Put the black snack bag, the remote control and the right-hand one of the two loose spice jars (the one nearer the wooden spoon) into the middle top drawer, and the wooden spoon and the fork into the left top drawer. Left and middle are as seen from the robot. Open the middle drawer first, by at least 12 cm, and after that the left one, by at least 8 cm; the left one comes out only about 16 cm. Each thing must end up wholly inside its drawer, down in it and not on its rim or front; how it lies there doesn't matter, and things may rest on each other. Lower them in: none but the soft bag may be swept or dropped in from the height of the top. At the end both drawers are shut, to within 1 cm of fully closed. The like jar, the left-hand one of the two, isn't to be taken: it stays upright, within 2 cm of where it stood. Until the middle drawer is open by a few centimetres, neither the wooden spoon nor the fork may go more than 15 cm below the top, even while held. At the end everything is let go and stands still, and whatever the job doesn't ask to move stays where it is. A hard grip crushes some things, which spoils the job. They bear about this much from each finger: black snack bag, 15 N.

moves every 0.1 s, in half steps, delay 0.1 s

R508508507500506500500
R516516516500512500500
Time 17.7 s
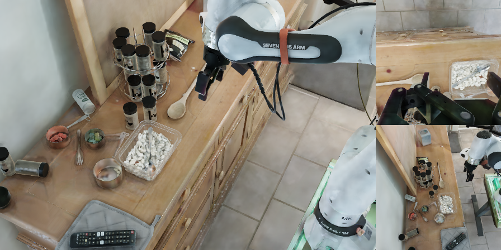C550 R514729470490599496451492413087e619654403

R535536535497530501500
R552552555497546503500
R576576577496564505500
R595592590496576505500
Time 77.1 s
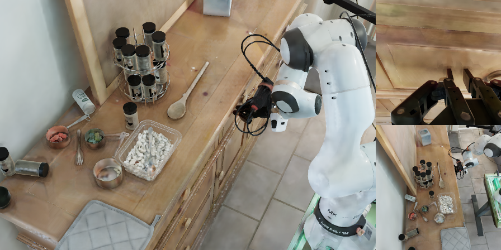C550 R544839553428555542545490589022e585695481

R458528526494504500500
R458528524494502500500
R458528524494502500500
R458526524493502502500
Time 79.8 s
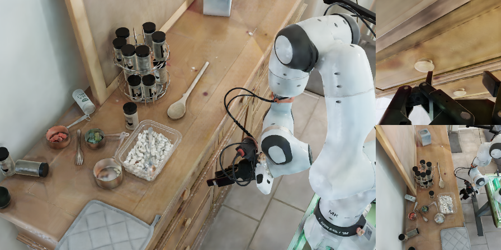C550 R514836466414550509538552576078e575685471

R413532425
R418540467
R422546496
R439552506
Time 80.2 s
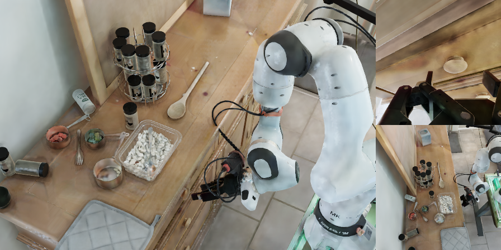C550 R501835458413548511538552577078e568687469

R454560504494502494500
R475556498494502494500
R488552492492500493500
R497546489492500491500
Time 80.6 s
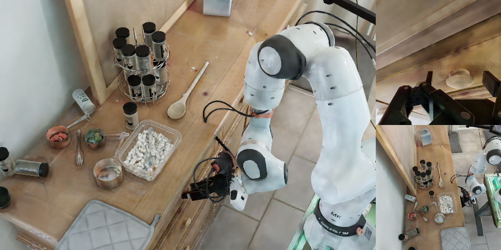C550 R495838460412546511538552577078e565690470

R502540488492500491500
R504536489494500492460
R504534489494500492460
R502530488494500492460
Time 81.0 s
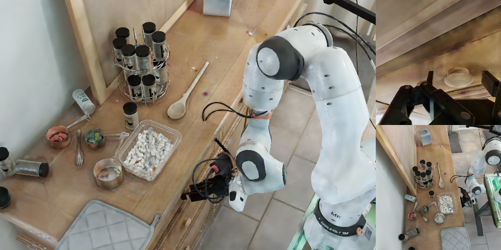C550 R495840459413548511539552576066e565692470

R501522492496498494460
R497512495497498497460e503510509
R498504499498500499460e508506509
R499502502498500499460
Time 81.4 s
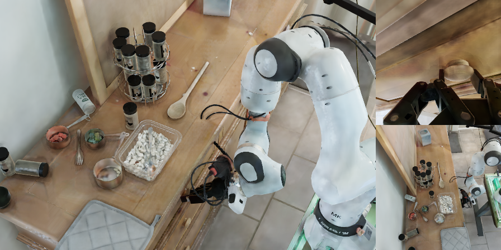C550 R495843458414550510539553576045e564693471

R499502502498500499460
R515502494497498497460
R528502486494496492490
R558502470490490484490
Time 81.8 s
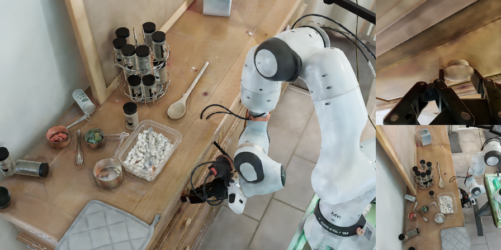C550 R495843458414550510539553576045e564693471

R588502455487484477490
R619502438482480471490
R642502426481478467490
R654500420480478464490
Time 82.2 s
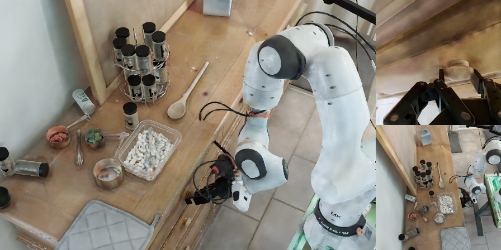C550 R503843454418558501539553576045e566689469

R659500417480478464490
R655498418482478465490
R649498422481478467490
R629498433484482472490
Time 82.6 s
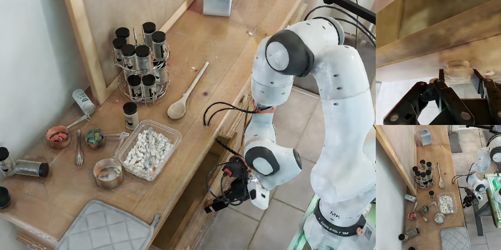C550 R519843445428569489539553576045e570683467

R609496443486486479490
R591496452490492484490
R581496457492494487490
R574496461493494489490
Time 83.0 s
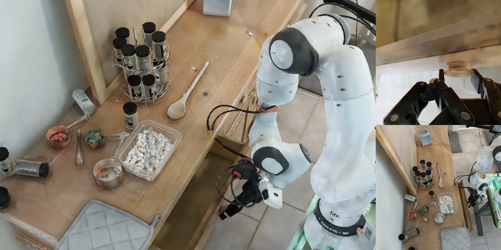C550 R529843440434573483539552576045e571681465

R571496462493494489490
R561496467494496492490
R554496471494496494490
R543496476496498494490
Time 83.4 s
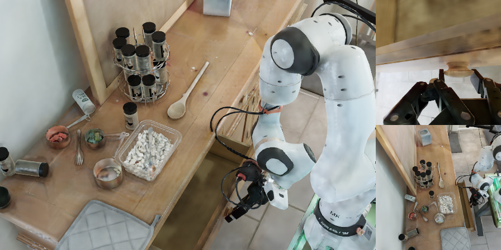C550 R532843438436574481539552576045e572680465

R543496476496498494490
R543496476496498494490
R543496476496498494490
R543496476496498494490
R543496476496498494490
R543496476496498494534
R543496476496498494534
R543496476496498494534
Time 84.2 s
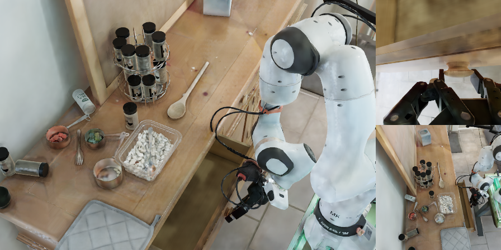C550 R534843438437575481539552576052e572680465

R533494481496498499527
R522472497500496500519
R511454512502492501510
R507420530506480500500
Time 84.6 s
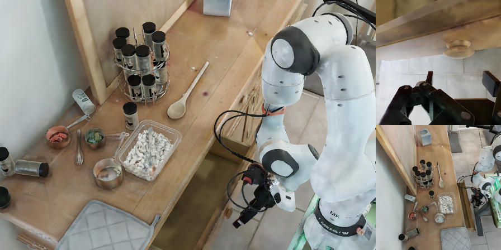C550 R539843434440576477538553576079e574678463

R507392544508470496500
R502370558511454493500
R501356568513444492500
R499354573516434488500
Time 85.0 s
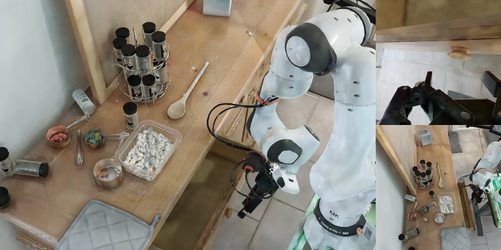C550 R541831441447578465521551583079e580667451

R502358572517430487500
R499358567518426485500e569434339
R491354560514424483500e562452360
R476344562516426484500
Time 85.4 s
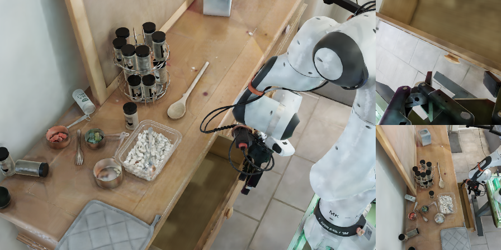C550 R541816451466584457495544590079e588656433

R461338563518430483500
R438352562520436483500
R421370561522436484500
R397404565524436485500
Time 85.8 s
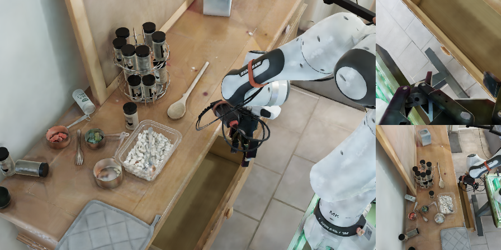C550 R535792464491592461462533586079e593653419

R380432572526436485500
R366460583530436486500
R355480590530436486500
R352484599535438488500
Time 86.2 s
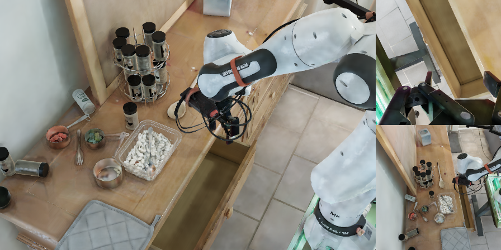C550 R520783477508598481436520574079e589654421

R350484607541438490500
R355472611547440492500
R362462609551440491500
R381456596549448493500
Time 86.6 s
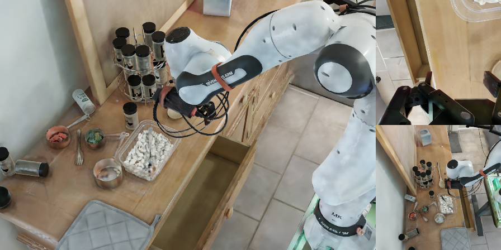C550 R502779494516598511415508553079e582657430

R398456582544456493500
R425466557533470496500
R443476540524480497500
R462486521513490500500
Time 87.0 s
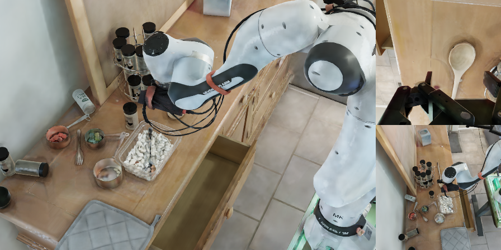C550 R492773504514593532407502537079e578659433

R474494510506496500500
R479498506
R482498503
R481498500
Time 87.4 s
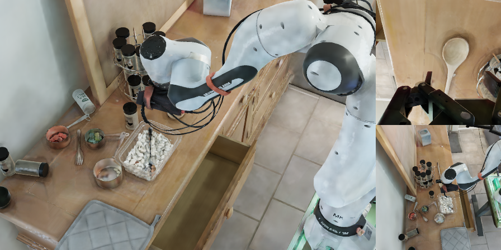C550 R490772506514592537406501534079e577659434

R481498500
R483500501
R489500501
hold
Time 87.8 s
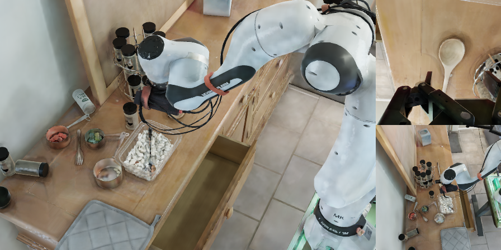C550 R488772506513592537406500534079e576659434

hold
R504498499
R507498498
R507498498
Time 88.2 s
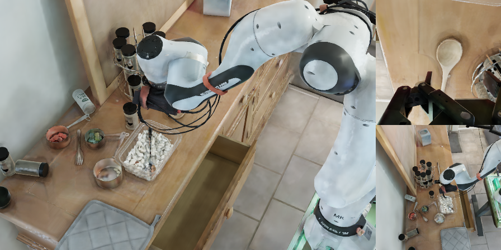C550 R487772506513592537406500534079e576660435

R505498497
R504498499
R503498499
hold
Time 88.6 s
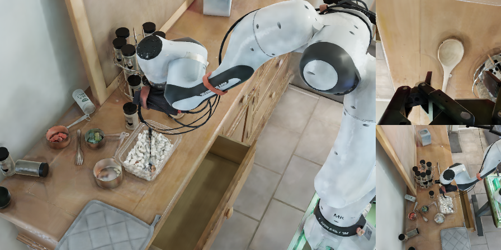C550 R488772506514592537406500534079e575660435

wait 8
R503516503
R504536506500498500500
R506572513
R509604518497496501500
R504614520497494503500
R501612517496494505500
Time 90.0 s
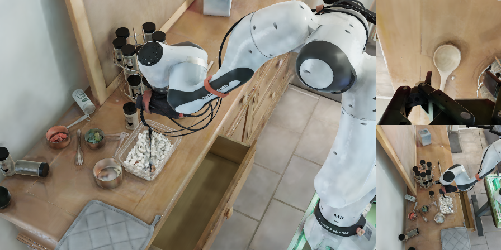C550 R490779508515591538406502534079e574661437

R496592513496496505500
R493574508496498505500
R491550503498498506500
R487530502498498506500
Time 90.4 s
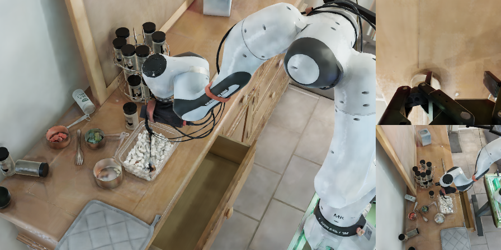C550 R491791510515591537406502533079e571665443

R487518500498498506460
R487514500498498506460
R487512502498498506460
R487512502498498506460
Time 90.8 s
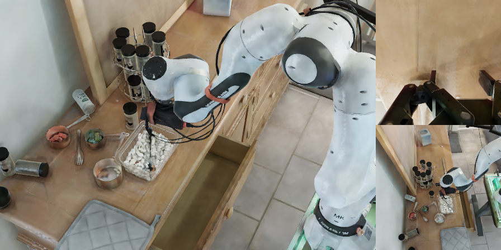C550 R491792510515592537405502533059e570666444

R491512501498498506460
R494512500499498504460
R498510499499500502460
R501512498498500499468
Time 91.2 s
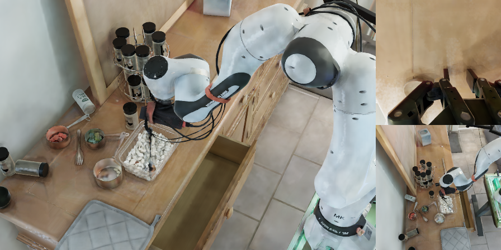C550 R490792511513592538405500532023e570666444

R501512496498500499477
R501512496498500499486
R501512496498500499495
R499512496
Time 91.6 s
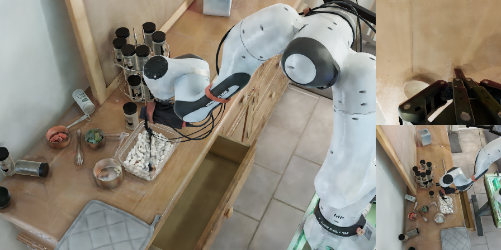C550 R490793511513592538405500532000e570666444

R499512496
R504498493497502501510
R507482492496502501510
R522456490493506502530
R535430490491510501521
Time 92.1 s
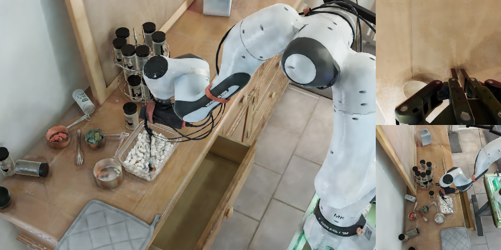C550 R489792511512592537405499533010e570666444

R561416499491512501540
R589412504489514501536
R604426504490512499540
R607440501490512499535
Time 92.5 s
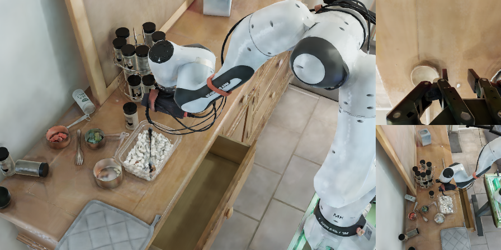C550 R495783513512594532409497540044e575662440

R590456496490508497532
R571466489492506498523
R549476484493502496515
R535482482495500496506
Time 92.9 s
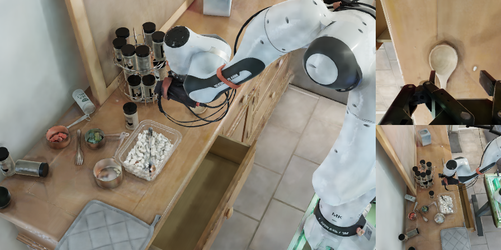C550 R504779515512595529411498545077e580659436

R527486481495498496500
R524486485495498496500
R521486486
R521486486
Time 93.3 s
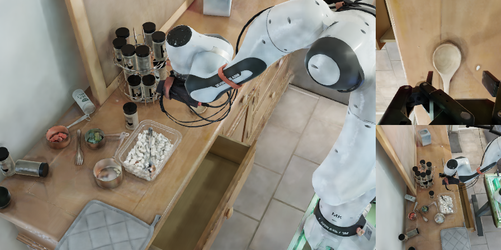C550 R505779514512595528410498545076e581658435

R521486488
R514488490
R507494492
R502498494
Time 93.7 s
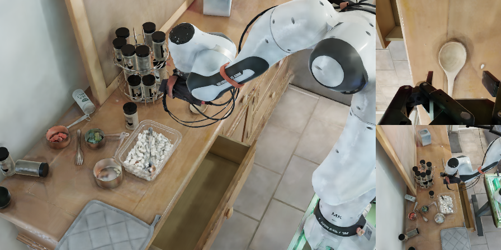C550 R508777513513595527410500544076e583657433

hold
R497504501
R497504503
R497502503
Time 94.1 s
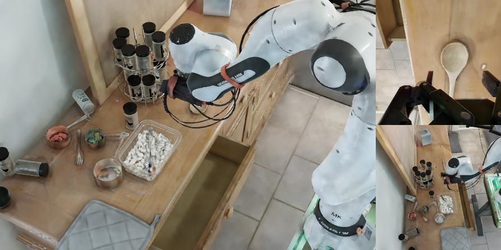C550 R508777512514595527410500544076e583657433

R495502503
R495502503
R495502503
R495502503
R495502503
R495502503
R495502503
R495502503
R495502503
R497500503
R497500503
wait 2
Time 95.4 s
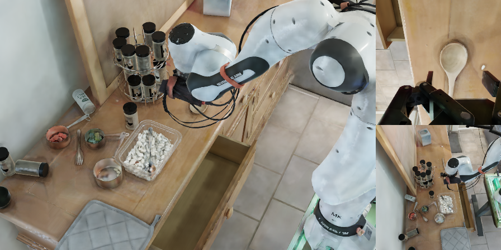C550 R508777513514595527410500544076e583657433

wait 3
R501516503
R501532504
R502554507502498501500
R500572513502496501500
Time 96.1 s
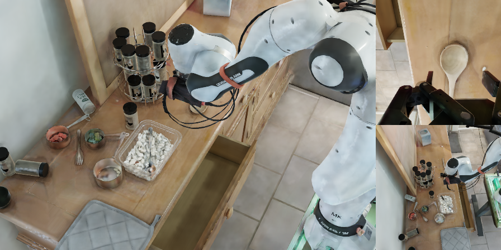C550 R508780512514595526410502544076e582658435

R501578515
R503578516
R502564513
R502550513
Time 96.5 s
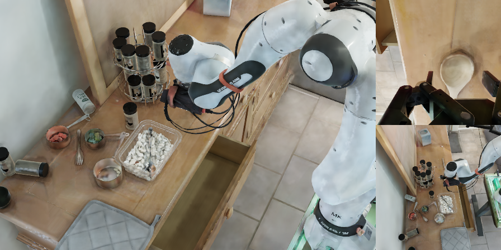C550 R508791514515596526409503542076e579661440

R499528510505500504500
R497514510505500504500
R496504507505500504460
R496500507505500504460
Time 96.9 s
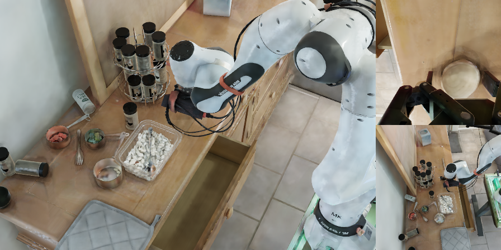C550 R509794514515596525409503542074e578662443

R496500507505500504460
R501502504506500502460
R506504502504500501460
R505506497502500501460
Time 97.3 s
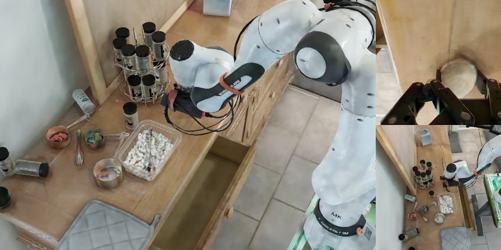C550 R508793516513595528409500542053e578662443

R504506495500500500460
R504506495500500500460
R504506495
R504506495
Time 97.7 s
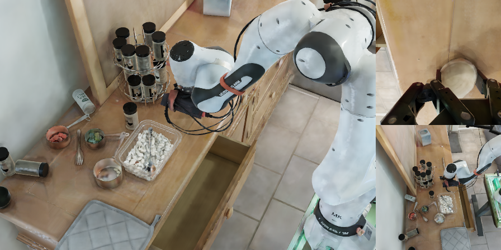C550 R508793516513595528409500543053e578662442

R504506493
R504506493
R504486493
R504464493
R505422485
R507380477
R517348440496498501490
R526332407492496499490
R557360365487494502490
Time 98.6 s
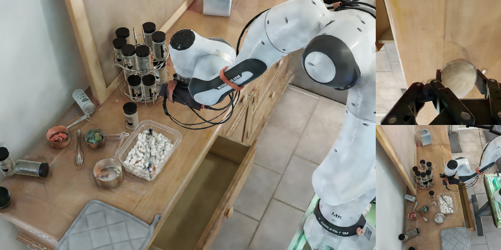C550 R506781514512595527410498544053e582658435

R584392338482492503490
R613434326479492506490
R629460323477492507490
R630478321476492509490
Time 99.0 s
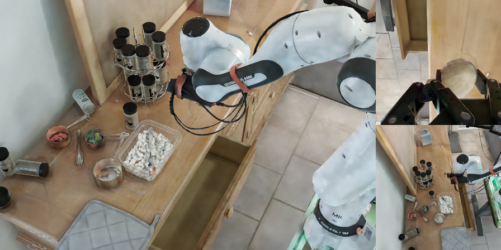C550 R516766492507598517409499542053e596653412

R626484318474492510490
R592488309470492515490
R560490303467490519490
R500496311464490520490
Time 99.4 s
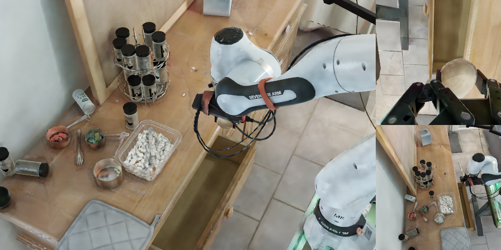C550 R529765466502600502409501541053e611654394

R457502322462488521490
R434524352462484519490
R430546378465480518490
R450578427474474515490
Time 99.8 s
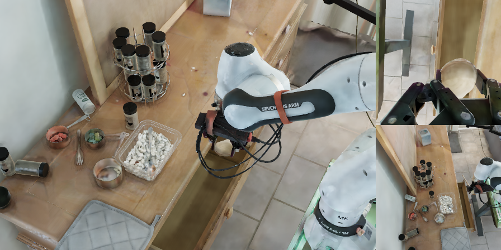C550 R521767442492599486407498536053e618656392

R469606465481470513490
R489622494487464513490
R499630510489460513490
R504628520490454518490
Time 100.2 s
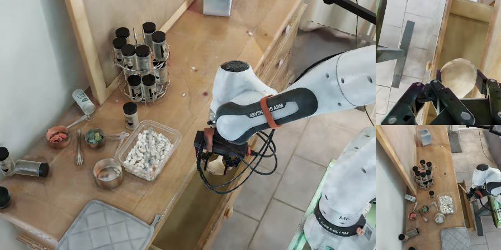C550 R519782439489597478402494521053e609653401

R506626527491448522490
R505622537495442528490
R504620546500436532490
R501616555508432534490
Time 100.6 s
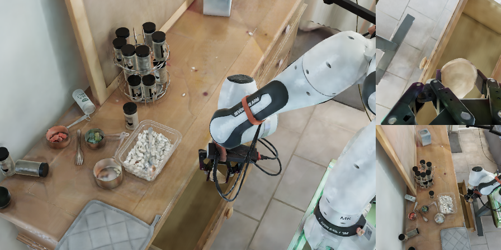C550 R521800444484595472402482494053e595652414

R496610564513428538490
R485608573523430539490
R478608581529430541490e377556595
R475610584533442540490e380566598
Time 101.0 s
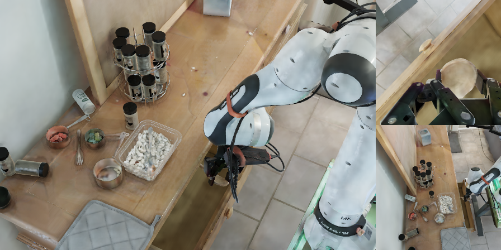C550 R522814452477593473413468463053e581656426

R477590570528456530490e404558582
R474592574529464528490e409566586
R475574557523474520490
R469572551520488517490
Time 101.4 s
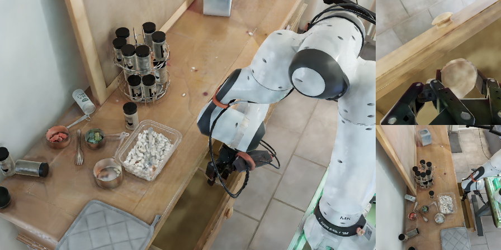C550 R522826461468593480426462444053e569663435

R464570547517500514490
R461570542512512508490
R462570538507520504490
R466570533502526501490
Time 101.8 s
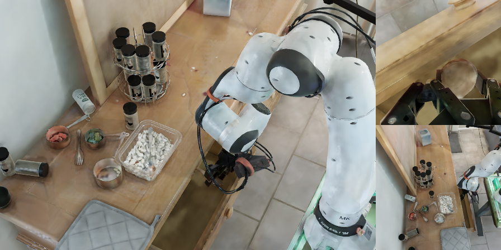C550 R519834466464592485426462444053e561670442

R469570530500526500490
R476564528498524499490
R479558527496520499490
R482540522498514499490
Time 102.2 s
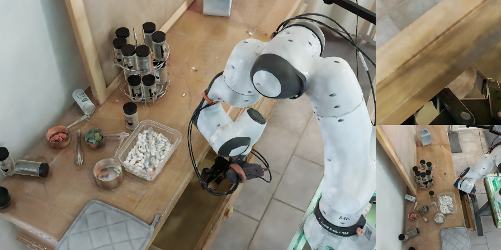C550 R517844468463592488419462455053e555678447

R486524518499510502490
R487510515499508502490
R486502510501506503490
R484498510
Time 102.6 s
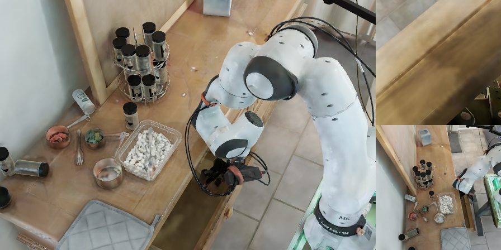C550 R517848469464593488418462457053e552682450

R485498508
R487498506
R491498503
R496500501
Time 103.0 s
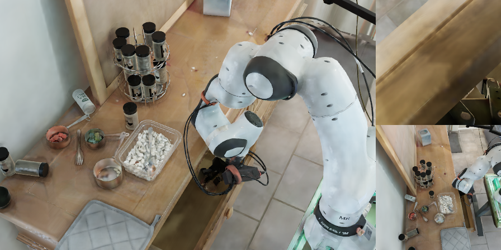C550 R515847471463592490417462459053e552682450

hold
hold
hold
hold
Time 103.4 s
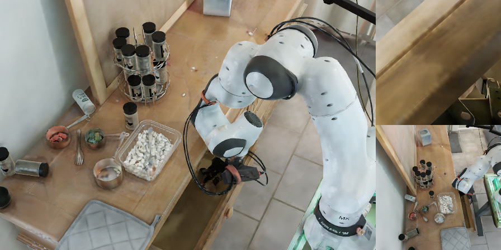C550 R515847470462592490417462459053e553682450

hold
hold
R500498500500500500515
R500500500500500500515
